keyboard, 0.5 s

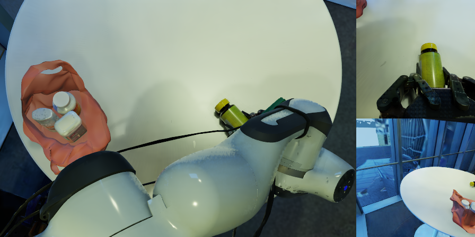R 151 1001 267, -46 70 54, 76 1 65, 49. Camera 1025, 0 96 27, 100 0 0

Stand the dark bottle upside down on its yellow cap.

> d1 r59 k18 l15 x40
